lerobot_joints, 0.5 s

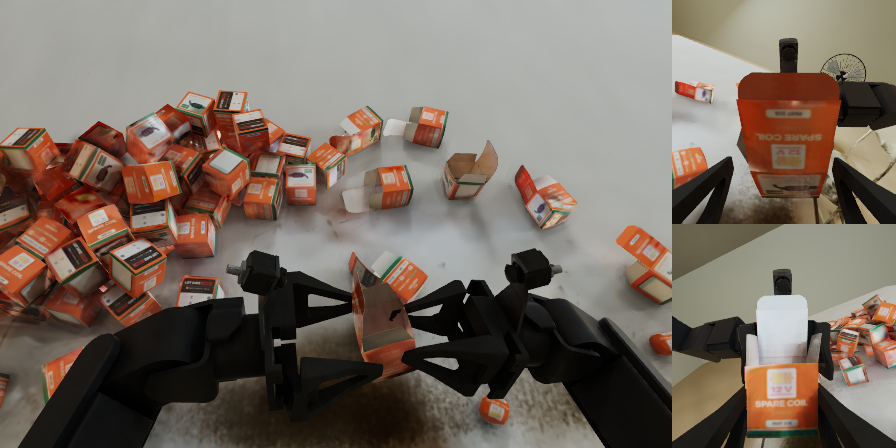R joints -40 9 28 -36 -65 84 28, 482 -1 186, -1 99 17, 93 7 -37, 47. L joints 38 -21 -37 54 68 -68 -29, 483 44 185, 8 -100 -5, -93 -9 35, 77. Camera 361 88 579, 53 -5 -84, -4 -100 4
{"right_j1.pos": -39.7, "right_j2.pos": 8.6, "right_j3.pos": 27.7, "right_j4.pos": -36.4, "right_j5.pos": -65.1, "right_j6.pos": 84.2, "right_j7.pos": 28.0, "right_grip.pos": 47, "left_j1.pos": 38.0, "left_j2.pos": -21.0, "left_j3.pos": -37.0, "left_j4.pos": 54.5, "left_j5.pos": 68.3, "left_j6.pos": -67.7, "left_j7.pos": -28.9, "left_grip.pos": 77}

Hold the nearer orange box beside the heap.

{"right_j1.pos": -39.7, "right_j2.pos": 8.6, "right_j3.pos": 27.7, "right_j4.pos": -36.4, "right_j5.pos": -65.1, "right_j6.pos": 84.2, "right_j7.pos": 28.0, "right_grip.pos": 41, "left_j1.pos": 37.3, "left_j2.pos": -21.1, "left_j3.pos": -37.2, "left_j4.pos": 55.3, "left_j5.pos": 68.8, "left_j6.pos": -67.2, "left_j7.pos": -29.2, "left_grip.pos": 78}
